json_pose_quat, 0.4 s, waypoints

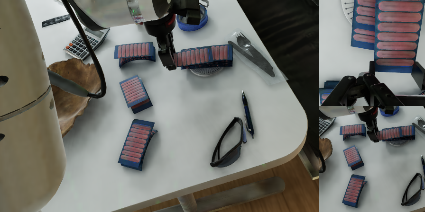R 581 35 67, -1 0 -100, -98 -20 1, 56. Camera -17 -219 717, 54 31 -78, 18 -95 -25
{"arm": {"position": [0.581, 0.035, 0.067], "rotation": [0.003, 0.773, -0.634, -0.005], "gripper": 0.056}}

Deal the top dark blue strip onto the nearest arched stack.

{"arm": {"position": [0.454, 0.062, 0.074], "rotation": [0.004, 0.915, -0.402, 0.040], "gripper": 0.045}}
